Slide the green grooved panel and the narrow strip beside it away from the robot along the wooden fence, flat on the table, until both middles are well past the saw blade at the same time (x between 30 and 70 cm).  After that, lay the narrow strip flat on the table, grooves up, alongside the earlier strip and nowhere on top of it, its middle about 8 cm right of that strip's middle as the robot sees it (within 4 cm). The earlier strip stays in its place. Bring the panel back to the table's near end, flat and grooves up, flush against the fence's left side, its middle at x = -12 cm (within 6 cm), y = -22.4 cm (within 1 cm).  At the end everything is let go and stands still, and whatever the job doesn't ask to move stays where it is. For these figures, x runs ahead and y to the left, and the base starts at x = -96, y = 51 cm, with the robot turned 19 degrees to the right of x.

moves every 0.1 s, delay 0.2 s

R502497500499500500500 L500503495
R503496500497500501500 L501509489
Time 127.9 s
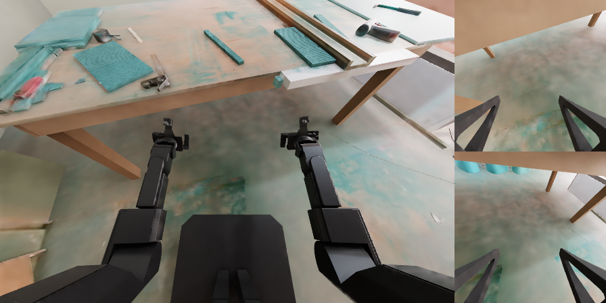C560 R576633347512552585599483496099e579610229 L436635346491553584599515502100e432611227

R509488502495500501500 L499516476
R516480505494500501500 L498525464
R518478506 L498523468
R518478506498501499495 L498521470
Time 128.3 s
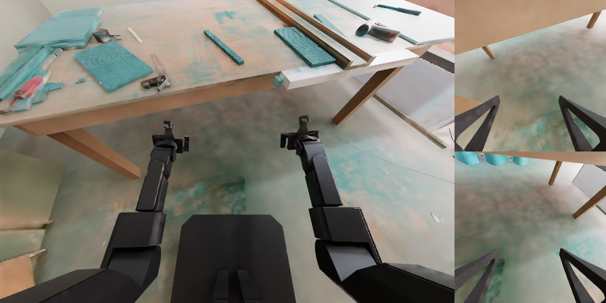C560 R577633346510561579599485499099e581610231 L436639340491552585599515501100e432611223

R514483502493501501495 L497516471
R518477505494501501500 L496523462
R516479506 L497522470497500500500
R516482505497501500500 L497519473
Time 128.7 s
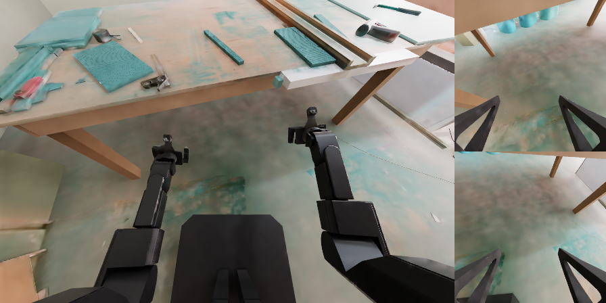C560 R582626347510568573599486500094e585608235 L435646330491552585599515501100e432611214

R514486502493500501500 L497517472
R520477506494500500500 L496526461497500500500
R518481505497501500500 L497523467496500500500
R516483504497501500494 L497520472497500500500
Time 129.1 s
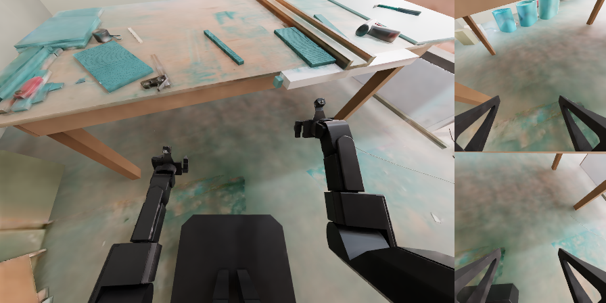C560 R587620348509574566599487501094e589605240 L435651320491551586599515501100e432610205

R513486501494501501494 L496520471
R519479505494501500500 L496529460496500499500
R516484505497501500500 L496529465494500499500
R517487504496501500500 L496526468496500500500
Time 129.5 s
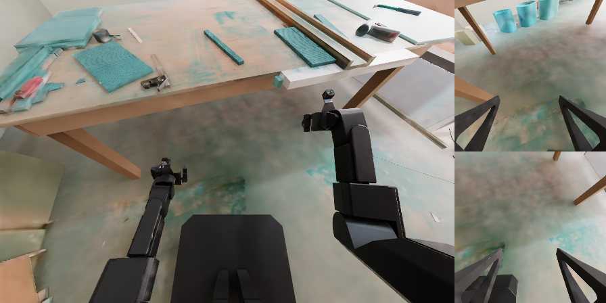C560 R591614349509579560599488502088e593602245 L434656311491550586599516501100e432608198

R515491501492501502500 L496523469
R521484504492502501500 L495531458496500500500
R517485505496501500500e518485511 L496530463493500499500
R516488504496501501494e520484509 L497527466494499499500
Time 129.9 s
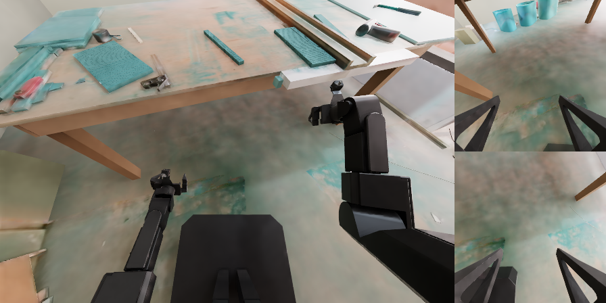C560 R596608350508584553599489503088e598598250 L433662302491549587599516501100e432606191

R517491500491500500494 L496522468
R517487503491500500500 L496530458496500500500
R512488505496501500500 L496528463495500500500
R512491503495501500500e525476508 L497527465495500499500
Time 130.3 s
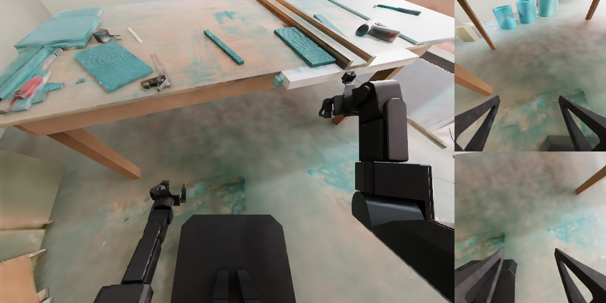C560 R603602351507589546600491502083e605591255 L432669293491549587599516501100e432604186

R513491501491500501500e545455507 L497524466
R525485501489500497500 L496529458496499499500
R523487501494501496500 L497526464494499500500
R517489502492500498494 L497524467494499499500
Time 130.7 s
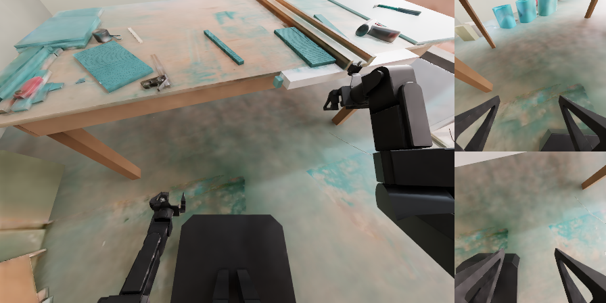C560 R607596352504592538600494503083e615578259 L431675283492549587599516501100e432602182

R514489502487499501494e530437515 L497521469
R536475503486501496493 L497520470496499499500
R545468503488504496500 L497519472495499500500
R535477502486503499495 L499510484497500499500
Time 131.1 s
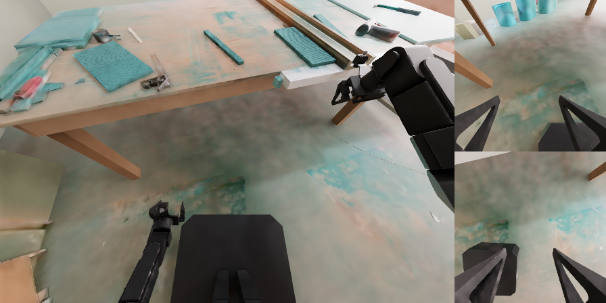C560 R611588354502597526600496507075e626555265 L430681275491551586599516501100e432601180

R531482502485502499500e502429521 L500507489497500499500
R527488501491503497500 L499506491
R531488500492504496500 L500506491
R522492497490502500500 L500506491
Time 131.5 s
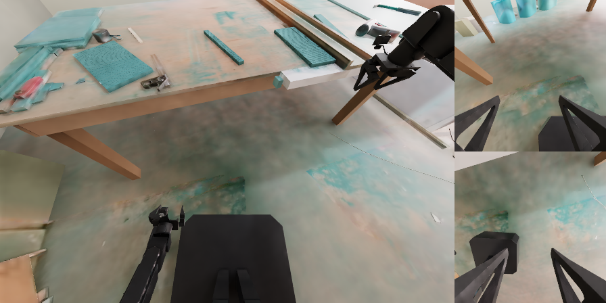C560 R620577356502599511600497505070e630530272 L430682273491551586599516500100e432601179

R524485502492503498500 L500506491
R516489504496502498500 L500505492
R509497503495501499495 L500504493
R503498503494500500495e485479516 L500502496
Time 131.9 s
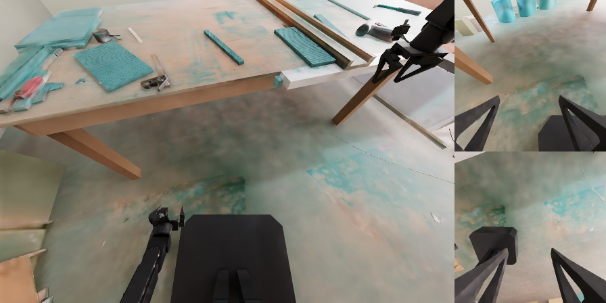C560 R629572355502600502600498503070e628517275 L430683272491552585599516501100e432601179

R507492505496501498500
R508491505497501498500
R505496503497501500500
R505497503497500498500
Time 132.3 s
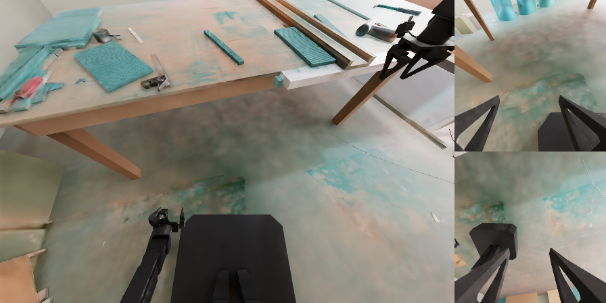C560 R630571355499600495600501504066e624510279 L430684271491553584599516501100e432601179

R502495504498500499500
R503495504497500499500
R503495503
R503496504
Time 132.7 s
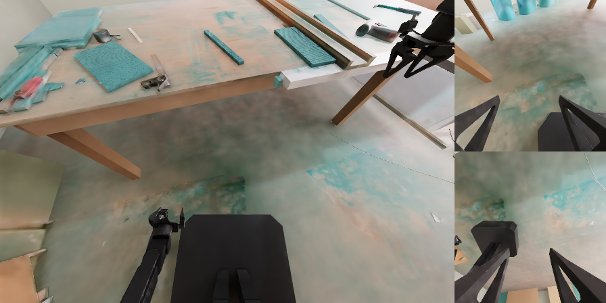C560 R632570355499600491600502504066e621507281 L430684271491553584599515501100e432601179

R500499503e493496506
R498501502
R498499503
R496499504
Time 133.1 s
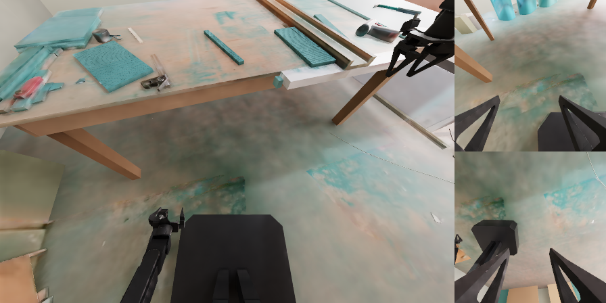C560 R634569354500599490600500503066e619505283 L430684271491553584599515501100e432600179

R496500504
R497500503
hold
hold
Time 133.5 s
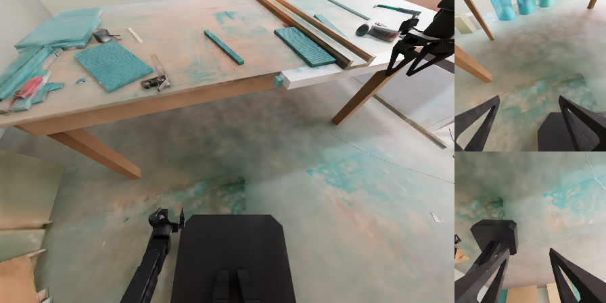C560 R632569356501600490600500504066e618504284 L430684271491553584599515501100e432600179

hold
B503496505
B506493510
B509489513
B512486515
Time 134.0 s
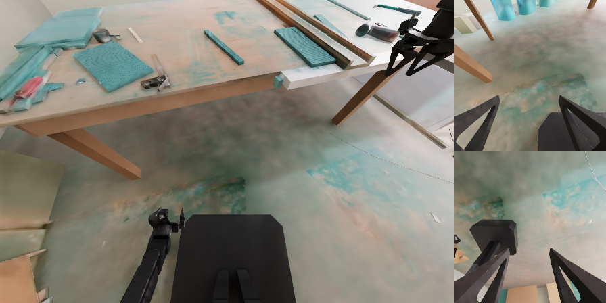C560 R633569356501600490600499504066e618504285 L430684271491553584599515501100e432600179

B513485516
B513484516
B513484515
B513484515
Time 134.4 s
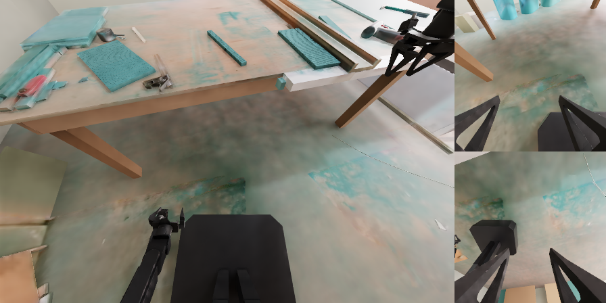C560 R635564359501600490600499505066e621500288 L433679272490553584599515502100e436596180

B513484515
B513484515
B513484515
B513484515
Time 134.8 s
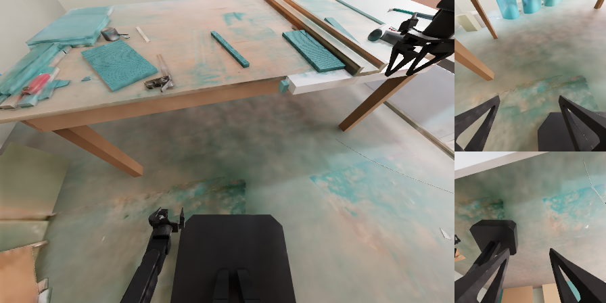C561 R637566357501600490600499504066e622502286 L434681272491553584599515501100e436598180

B513484515
B513484515
B513484515
B514484516
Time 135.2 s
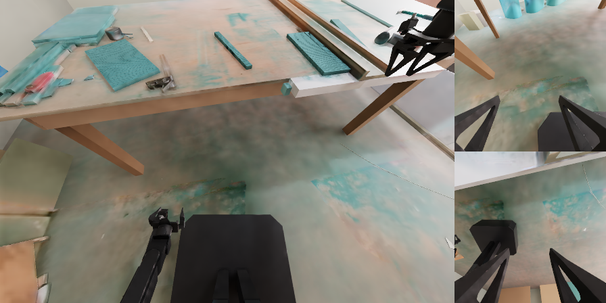C560 R633564358501600490600499504066e619500286 L431679272491553584599515501100e433596179

B514484516
B513485515
B513485515
B513485515
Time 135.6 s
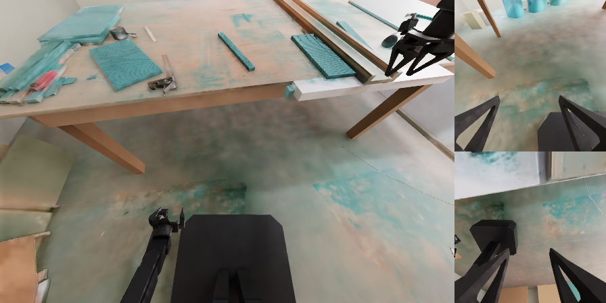C560 R635564360501600490600499504066e621499289 L432678274491553584599515501100e435595182

B513484515
B513484516
B513484515
B513484515
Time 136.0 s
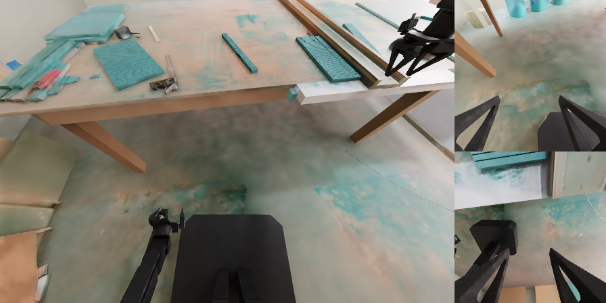C560 R634565359501600490600500504066e619500287 L431680273491553584599515501100e434596180

B513484515
B513484515
B513484516
B513484516
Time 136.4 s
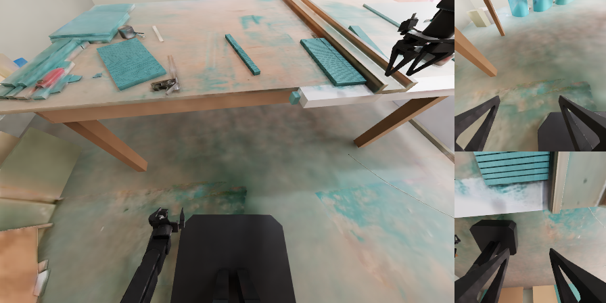C560 R636565358501600490600500503066e621501287 L433680274491553584599515500100e434597182

B513484515
B513484515
B513484515
B513484515
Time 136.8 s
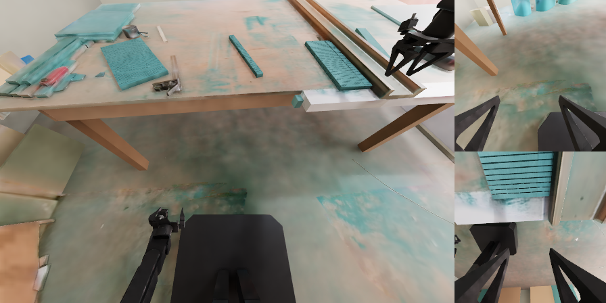C560 R636565356501600490600500502066e620501285 L432680274492553584599515499100e433597182

B513484515
B513484515
B509488511
B506492507
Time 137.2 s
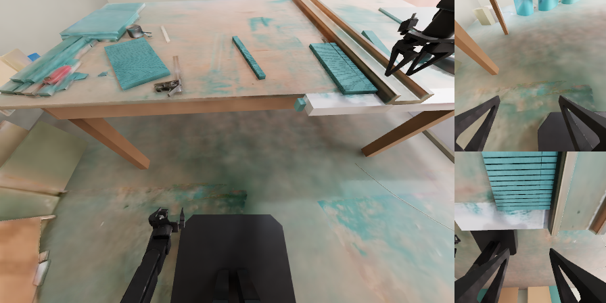C560 R635565359501600490600500504066e620501287 L432680274491553584599515501100e434597182

B503495504
hold
hold
hold
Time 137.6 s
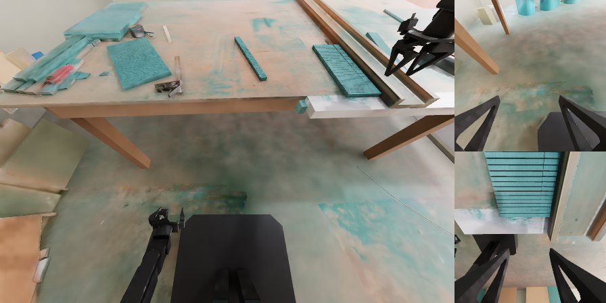C560 R636563359501600490600500503066e621498288 L432677276492553584599515500100e434594184

hold
R500507500502500501500
R500514500505500501500
R501527497508500501500
R504536493509500501500
R507531487504501501500
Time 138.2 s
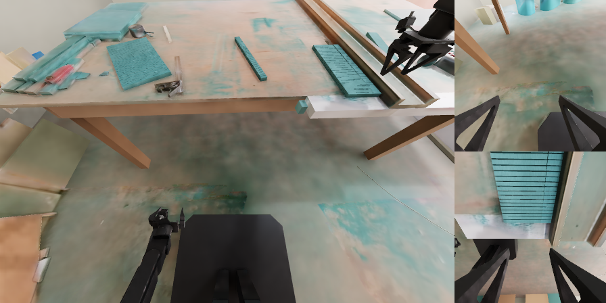C560 R634565364500600501600500504066e622499287 L432677276492553584599515500100e434594184

R505527489503500500500
R502523496506500500500
R502525493504500501500
R505520490502500501500
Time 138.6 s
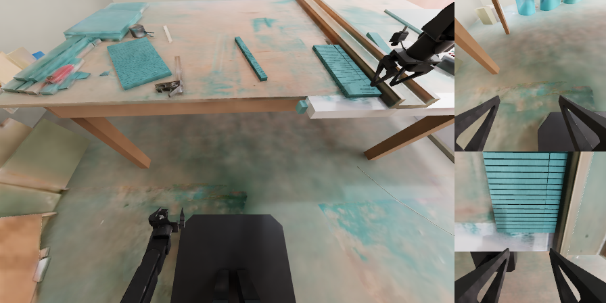C560 R635575363500599511600500503066e626502283 L432677276492553584599515500100e434594184

R506515492
R505512495
R504514495500501500500
R504513495
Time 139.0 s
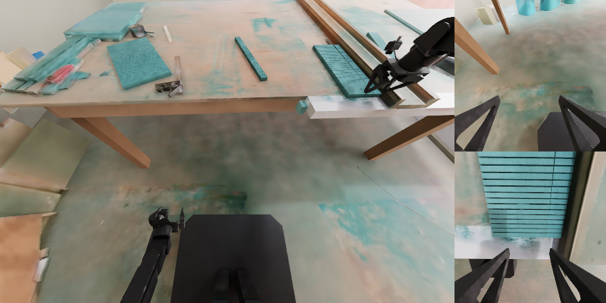C560 R635580361499599514600501504066e627504282 L432677276492553584599515500100e434594184

R504510496
R503511495
R504511496
R504510496
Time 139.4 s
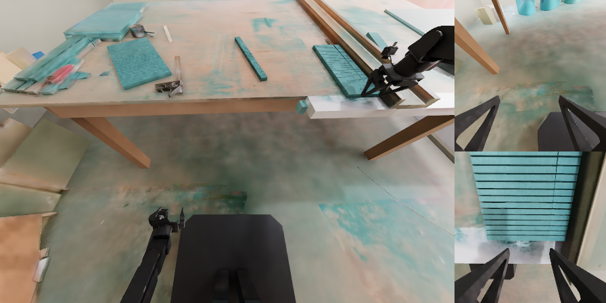C560 R635584361499599514600501503066e627506282 L432677276492553584599515500100e434594184

R504507497
R505504497
R505503498
R505503498
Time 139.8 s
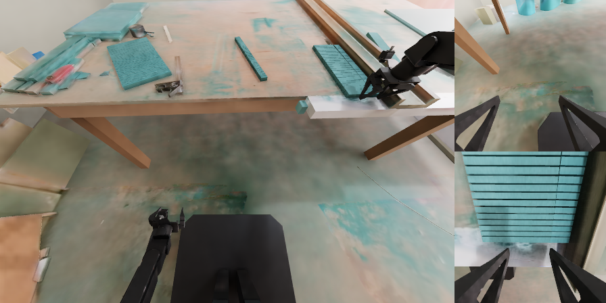C560 R635585361499599514600501503066e627507283 L432677276492553584599515500100e434594184

R505503497
R505503497
R503502498
R503501499
R503500499
R502500499
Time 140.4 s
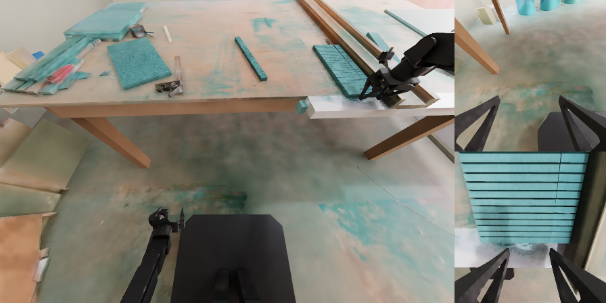C560 R635586361499599514600501503066e628507283 L432677276492553584599515500100e434594184

hold
hold
hold
hold
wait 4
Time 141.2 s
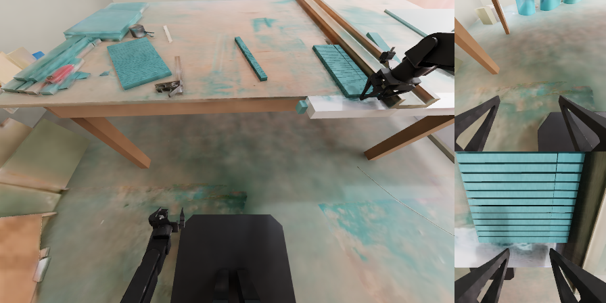C560 R636586360499599514600501503066e628507283 L432677276492553584599515500100e434594184

B506499500
B511499499
B515499500
B519499500
B520500500
B520501500
B520501500
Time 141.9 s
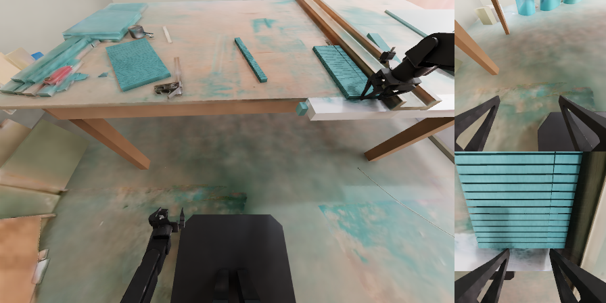C560 R635589360499599513600501503066e627510282 L432681275491553584599515500100e434597182

B520501500
B520501500
B521501500
B521501500
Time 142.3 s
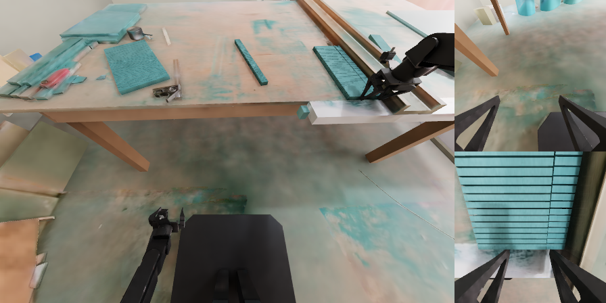C560 R633587360499599514600501502066e624508282 L429679277492553584599515499100e430595185

B521501500
B520501500
B520501500
B520501500
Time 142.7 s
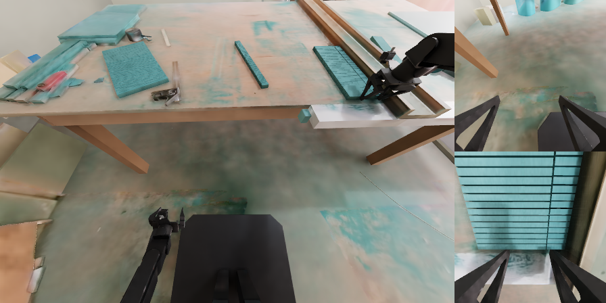C561 R634594355499599514600501504066e627515277 L432685269491553584599515501100e434602176

B520500500
B520500500
B520500500
B520501500
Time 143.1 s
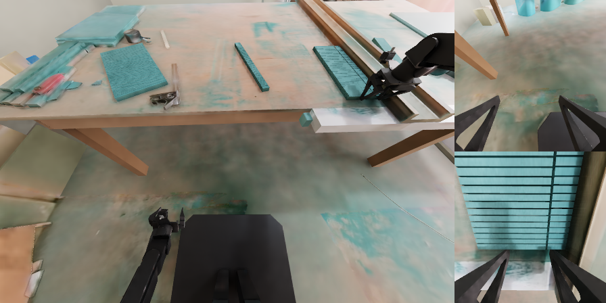C561 R637589353499599514600501503066e629510274 L433680268492553584599515500100e435597176

B521501500
B521501500
B521501500
B521501500
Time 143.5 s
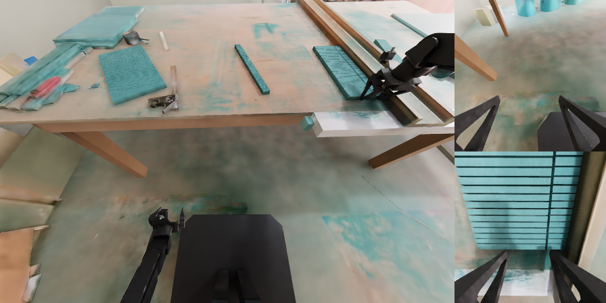C560 R635587359499599514600501503066e627508281 L432679275492553584599515500100e433595183

B520501500
B520501500
B520501500
B520501500
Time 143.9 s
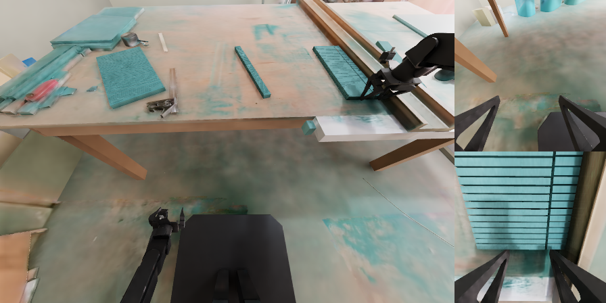C560 R636589366498599514600501505066e630510288 L434680278490553584599515502100e437597186

B520501500
B520501500
B520501500
B520501500
